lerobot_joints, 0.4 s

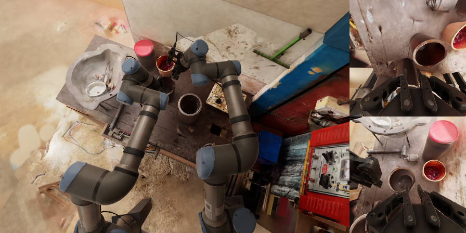R joints 89 -46 51 -101 -66 -65, 815 -84 222, 12 40 -91, 91 -42 -7, 29. L joints 64 -51 60 -103 -113 -92, 706 -11 216, -11 -39 -91, 90 -42 7, 33. Camera 291 -17 1248, 26 -4 -97, -15 -99 0
{"right_j1.pos": 89.1, "right_j2.pos": -46.5, "right_j3.pos": 51.1, "right_j4.pos": -101.2, "right_j5.pos": -66.3, "right_j6.pos": -65.0, "right_grip.pos": 33, "left_j1.pos": 64.1, "left_j2.pos": -51.0, "left_j3.pos": 59.7, "left_j4.pos": -102.7, "left_j5.pos": -113.4, "left_j6.pos": -91.7, "left_grip.pos": 37}

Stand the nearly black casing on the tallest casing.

{"right_j1.pos": 89.6, "right_j2.pos": -45.0, "right_j3.pos": 50.6, "right_j4.pos": -102.6, "right_j5.pos": -66.3, "right_j6.pos": -64.5, "right_grip.pos": 33, "left_j1.pos": 64.8, "left_j2.pos": -49.2, "left_j3.pos": 58.5, "left_j4.pos": -102.9, "left_j5.pos": -113.5, "left_j6.pos": -90.9, "left_grip.pos": 38}
